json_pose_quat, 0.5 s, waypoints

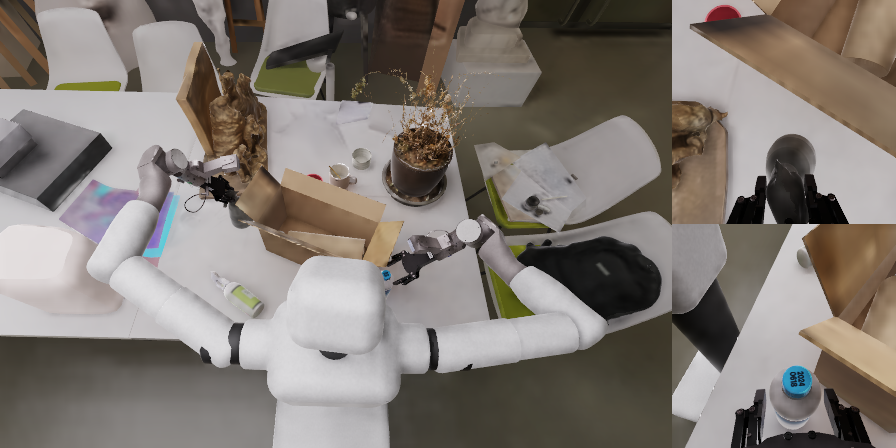R 264 -178 208, -24 75 -62, 96 30 -2, 55. L 528 368 221, 19 -41 -89, -97 -22 -11, 36. Camera -140 2 1215, 49 0 -87, 3 -100 1
{"right": {"position": [0.264, -0.178, 0.208], "rotation": [0.357, -0.536, -0.721, -0.254], "gripper": 0.055}, "left": {"position": [0.528, 0.368, 0.221], "rotation": [0.100, 0.750, -0.618, 0.212], "gripper": 0.036}}

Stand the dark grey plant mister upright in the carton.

{"right": {"rotation": [0.357, -0.536, -0.722, -0.254], "gripper": 0.056}, "left": {"position": [0.536, 0.369, 0.408], "rotation": [0.029, 0.869, -0.417, 0.264], "gripper": 0.000}}
